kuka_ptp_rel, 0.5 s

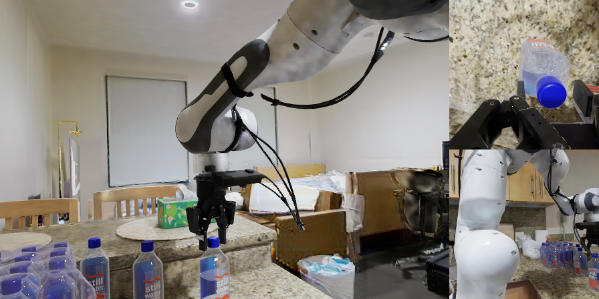R joints -3 4 -4 -118 1 123 -7, 560 -64 167, 0 0 -100, 0 100 0, 56. Camera 25 405 381, 72 -70 2, -69 -72 -3

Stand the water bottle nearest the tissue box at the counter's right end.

PTP_REL {A1 -0.01, A2 -0.06, A3 -0.01, A4 0.03, A5 0.00, A6 -0.08, A7 -0.02}
GRIP(56.7)
